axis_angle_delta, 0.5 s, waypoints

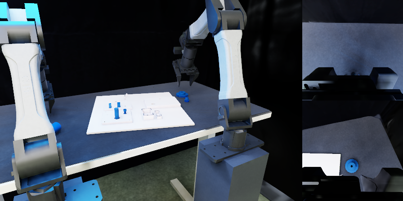R 434 -371 71, 48 -13 -87, -27 -96 0, 57. L 500 264 20, 50 1 -86, 3 -100 0, 38. Camera -364 195 344, 85 -40 -35, -43 -90 -1

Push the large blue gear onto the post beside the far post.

right position: 0.0 0.0 0.0; gripper: 5.7
left position: -0.1 0.0 0.0; rotation: -0.42 0.91 0.02 0.2; gripper: 0.0
